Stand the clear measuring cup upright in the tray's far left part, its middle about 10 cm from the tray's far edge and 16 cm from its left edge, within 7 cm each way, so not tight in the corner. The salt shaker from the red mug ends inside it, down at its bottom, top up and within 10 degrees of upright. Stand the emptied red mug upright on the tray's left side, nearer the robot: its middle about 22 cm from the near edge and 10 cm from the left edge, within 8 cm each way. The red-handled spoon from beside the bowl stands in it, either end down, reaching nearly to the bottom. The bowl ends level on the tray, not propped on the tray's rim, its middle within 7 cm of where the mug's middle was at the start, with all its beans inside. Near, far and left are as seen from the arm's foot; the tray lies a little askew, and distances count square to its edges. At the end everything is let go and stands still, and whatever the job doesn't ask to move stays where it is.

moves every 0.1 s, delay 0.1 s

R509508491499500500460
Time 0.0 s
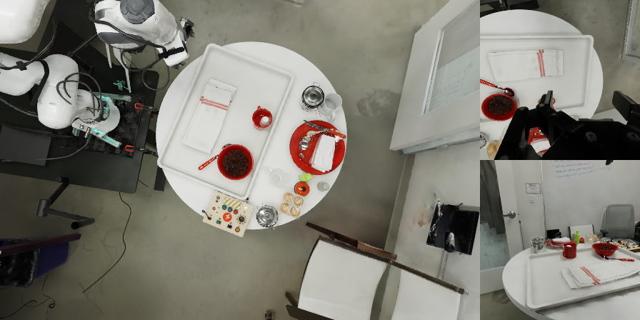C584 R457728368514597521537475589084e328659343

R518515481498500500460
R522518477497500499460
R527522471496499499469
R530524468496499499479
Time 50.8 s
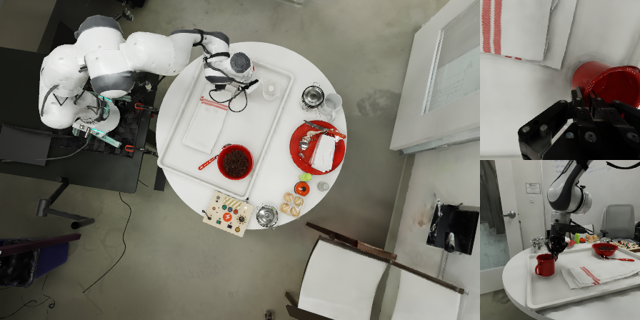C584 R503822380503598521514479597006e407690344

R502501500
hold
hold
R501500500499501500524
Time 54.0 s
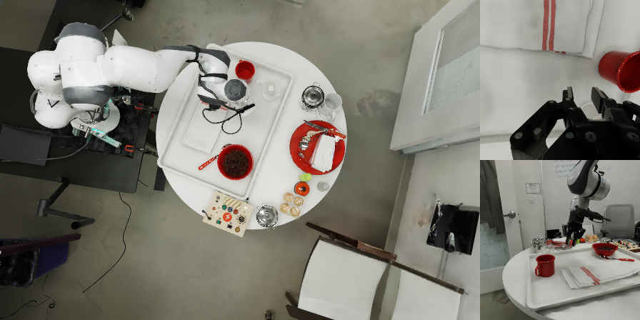C584 R499808354505596526523473594030e398679332

R487495466504503496500
R486495462505504495500
R488495470504503495500
R487496468504503495500
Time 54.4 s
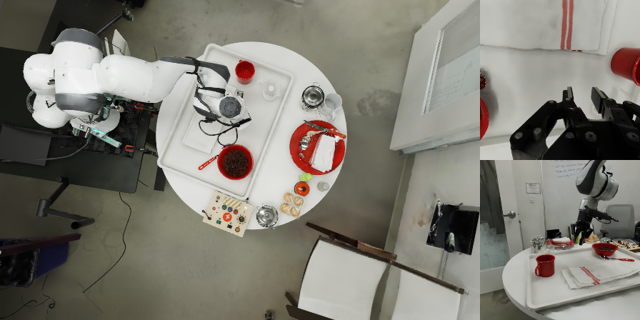C584 R497808344507595529526470592030e396678328

R487496466504503495500
R486496461504504495500
R488496469503503496500
R488495468503503496500
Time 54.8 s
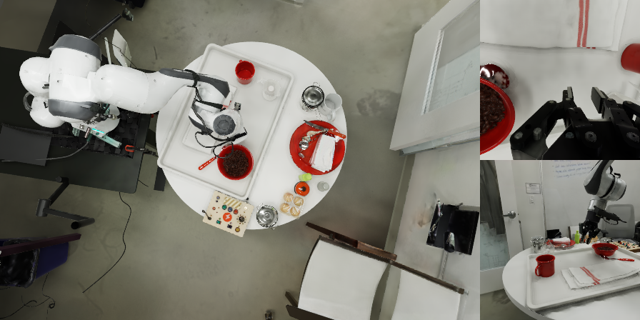C584 R495808333509594533528466590030e394677323

R487495467504503496500
R486495463505504496500
R487495471504503497500
R486495469504503497500
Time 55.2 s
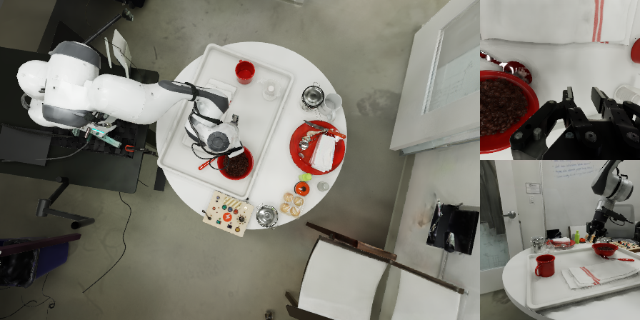C584 R493808320513593535531463587030e392677319

R487495468504503497500
R486495463505503496500
R489495471504502496500
R489495468504503496500
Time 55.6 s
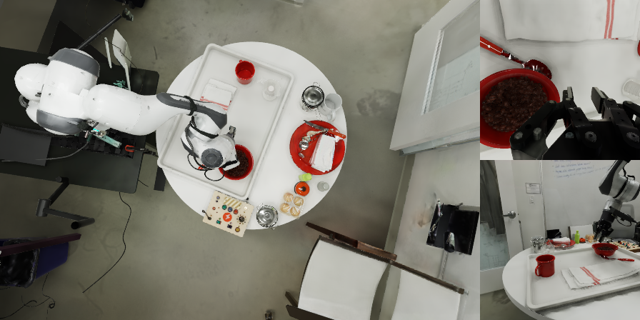C584 R489808309516591538534459585030e390677314

R490495465504503497500
R491496460505504497500
R494496468504503497500
R495497466504503496500
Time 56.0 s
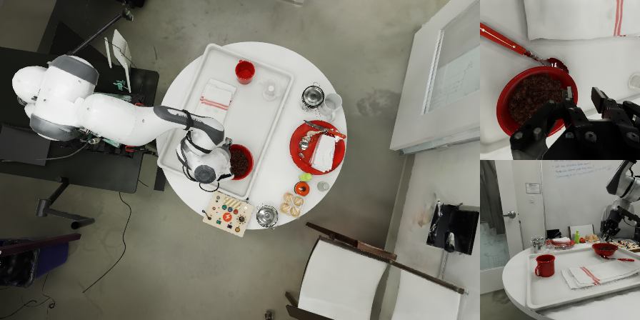C584 R486807298518590540536456582030e388677310

R496499464505503496500
R496501459505504496500
R498502468504503496500
R499504465505503496500
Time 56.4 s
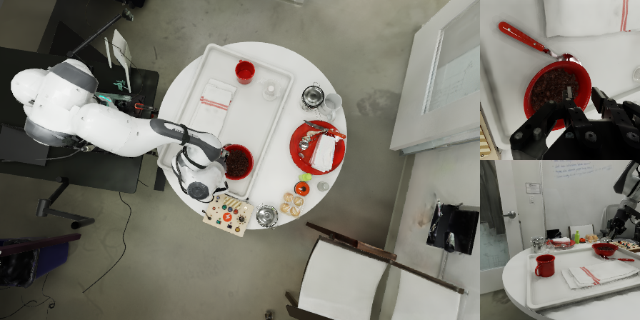C584 R483807289520589542538454580030e386678307

R499504464505503496500
R499505461505504496500
R500504467504503496500
R501508471504503496500
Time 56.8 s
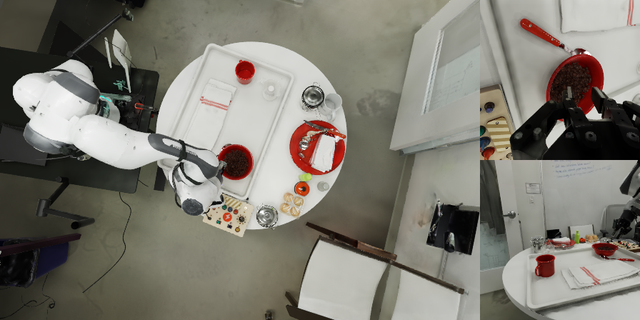C584 R480807277522587545541450576030e386680302

R503510477504502496500
R504512480503502496500
R504511482503502496500
R504510485502502496500
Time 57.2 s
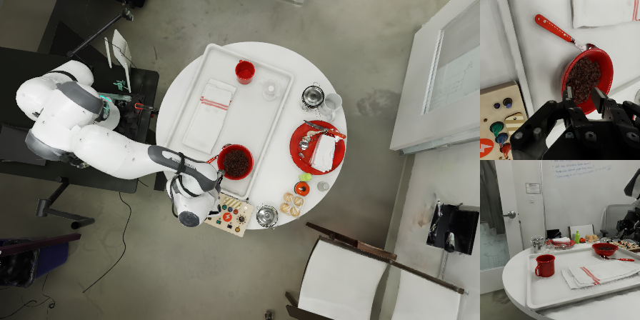C584 R479810270524585546542448574030e386683297

R504508487502502496500
R504506488502501496500
R504505489502501496500
R504505489502501496500
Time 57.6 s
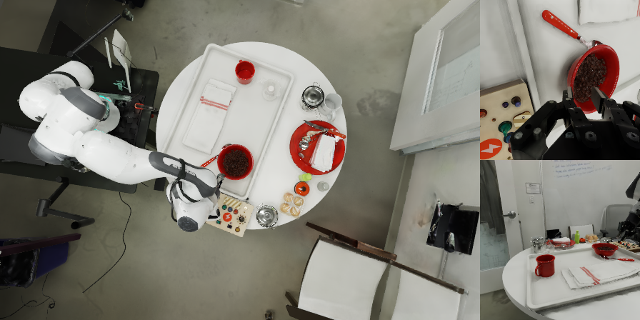C584 R479812266526584547543446573030e386686295

R503506489502501496500
R503505492501501497500
R504503494501501497500
R504502497501501497500
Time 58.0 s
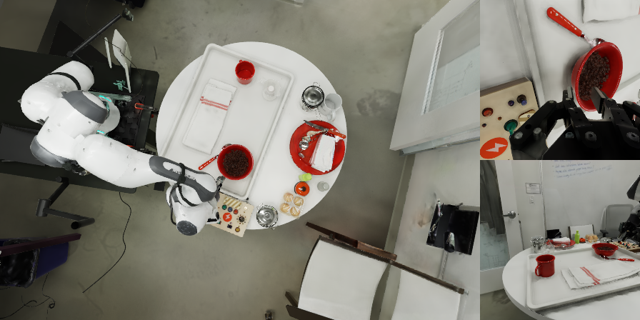C584 R478813264526584548543445572030e386687293

R504501498501501497500
R504501498501501497500
R503501498500500497500
R502501498
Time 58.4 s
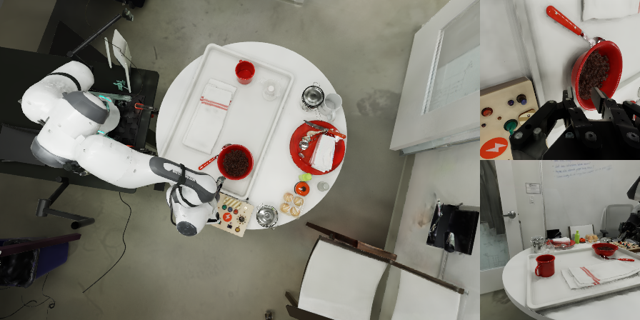C584 R479813264527583548543445571030e387687293

R502501498
R502501500
hold
hold
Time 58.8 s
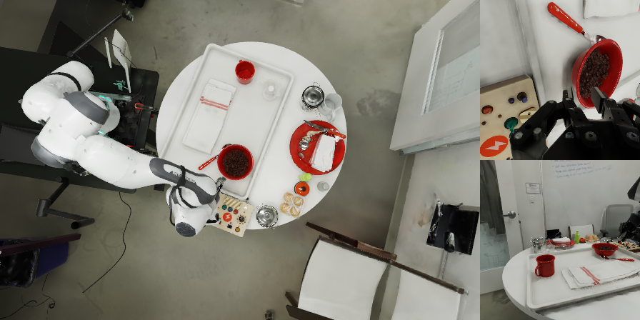C584 R479813263529583548542444571030e387688293

hold
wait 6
R503510505
R506519511
R507520511
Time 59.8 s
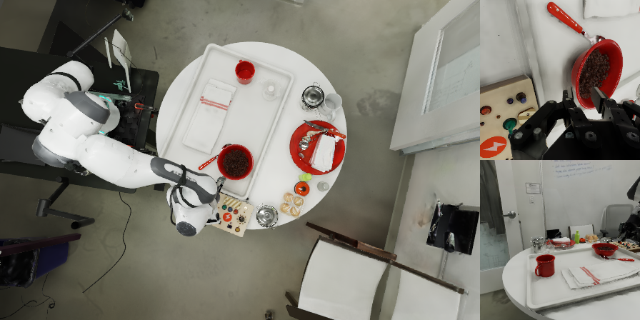C584 R479814264528583548542444571030e388688293

R508522513
R508520512
R508518511
R508515510
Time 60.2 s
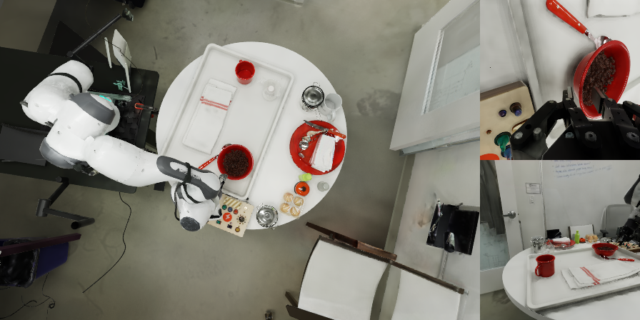C584 R481821267528583548542444572030e390691293

R507513508
R507510507
R507508506
R507508505
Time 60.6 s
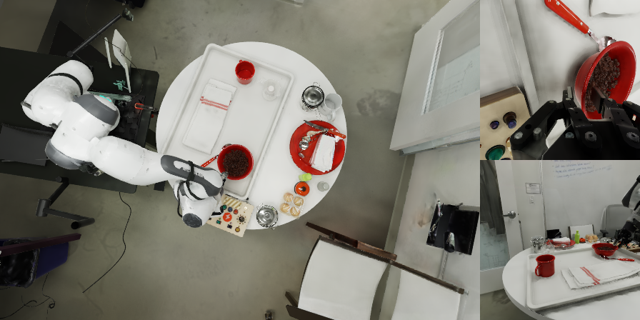C584 R482825270528583548542444572030e392693293

R507508505
R506506504
R505504503
R505502502
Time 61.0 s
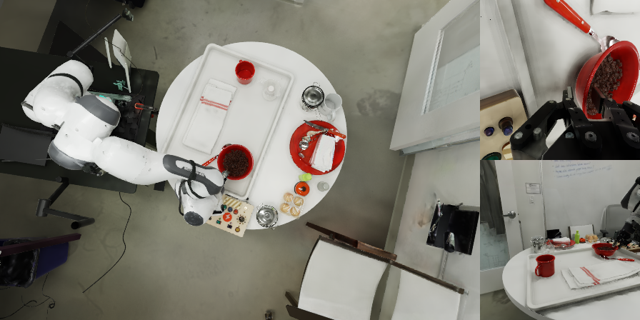C584 R483827271528583548542444572030e393694293

R505501502
R504501502
R502501501
R501501500501501499470
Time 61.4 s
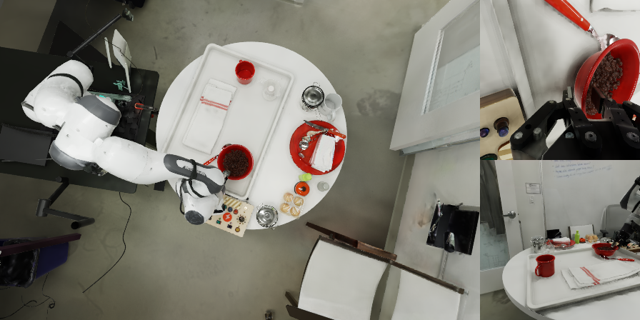C584 R484827271528583548542444572030e393694292

R500501500501501500470
R499500499501500500474
R499500500500500500484
R499499500500500500493
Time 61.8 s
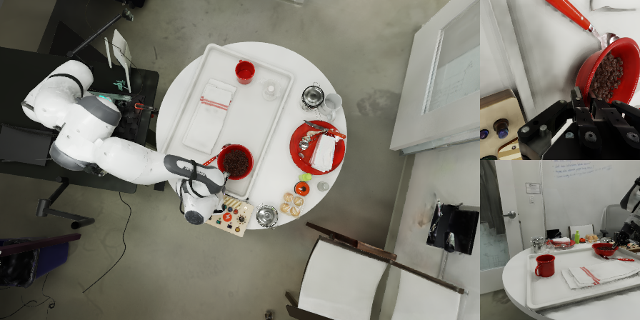C584 R484827271529583548542444571008e393695292

R499499501500500500493
R499499501500500500493
hold
R501480502500498500493
R502460504500497500493
R508455517500495500493
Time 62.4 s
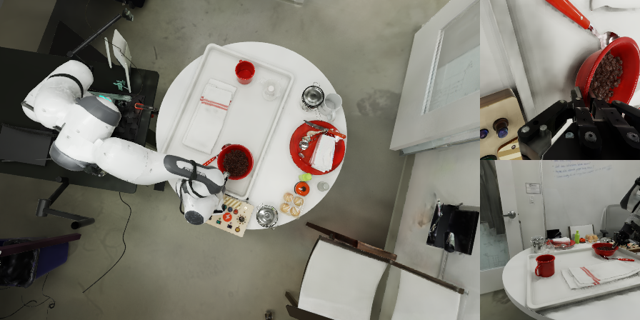C584 R484827271529583548542444571008e393695292

R511455529500494501493
R512462539500494502493
R511477546500494504493
R510487549500495505493
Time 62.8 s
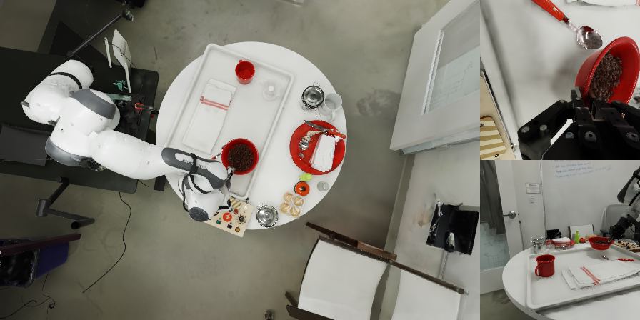C584 R490817276530582549537442573008e392691295

R509494549500496505493
R505496537499497505493
R506497534498498504493
R509498534498498504493
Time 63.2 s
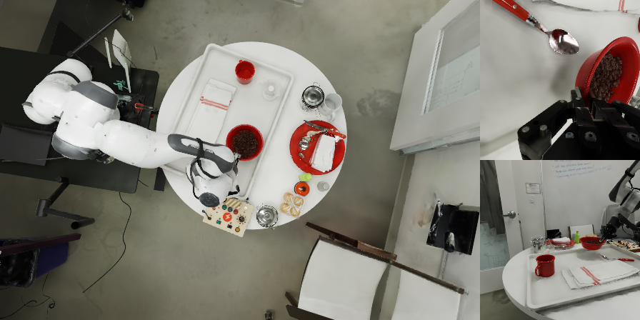C584 R496815290527581552533442574008e395690300

R512499538498498504493
R510500532498498504493
R513502533498498503493
R515504534498498503493
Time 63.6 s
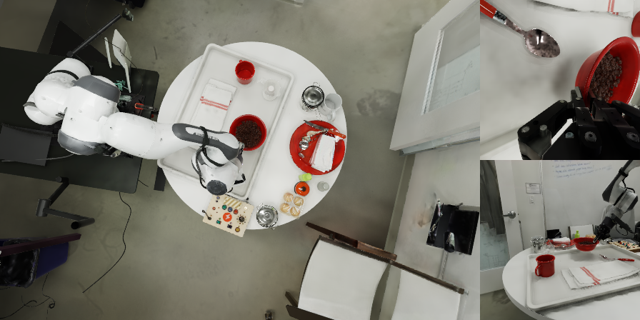C584 R501815302524581553530442575008e398690304

R518505536498498503493
R516504529498499503493
R515511524498499503493
R513516518
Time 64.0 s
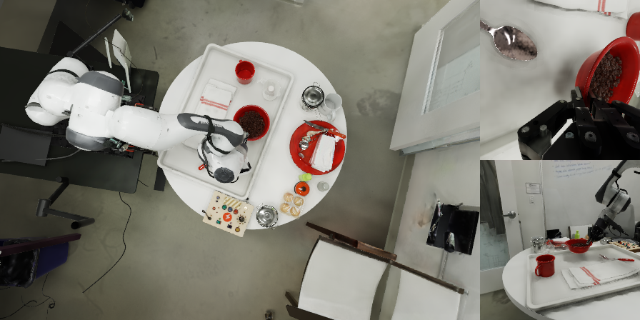C584 R506816313522582553528442577008e401692307

R511519514
R510518511
R510515509
R509511508
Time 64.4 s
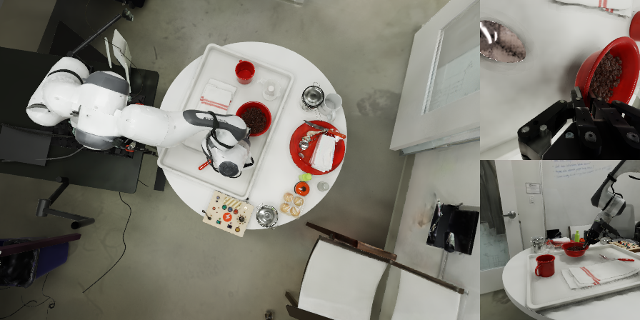C584 R508822318521582553528443577008e404695308

R509508507
R508506506
R506504504499500502493
R505505502
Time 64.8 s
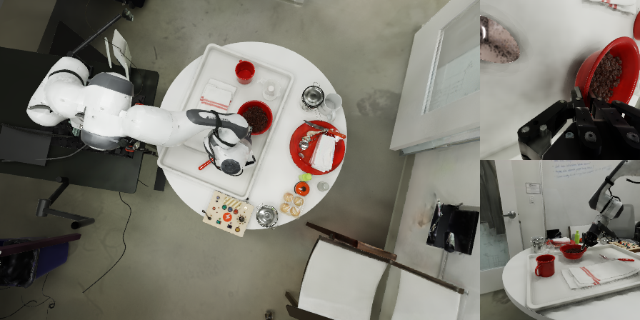C584 R509825320521582553528442577008e406697308

R504506501
R503505500
R503504500
R502502500
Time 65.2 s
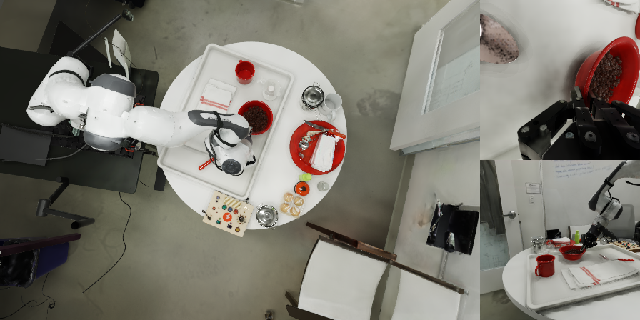C584 R510827321521582554528442576008e407699308

R502500500
R502500500
R502499500
R502500500498500501523
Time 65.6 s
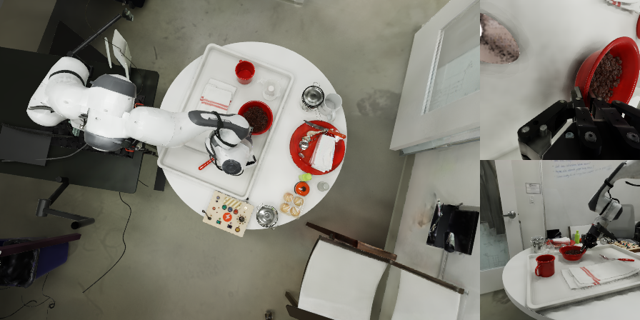C584 R510827321521582554528442577008e407699308

R502500501498500501523
R501501501499501501521
R499502500499501501511
R498503499
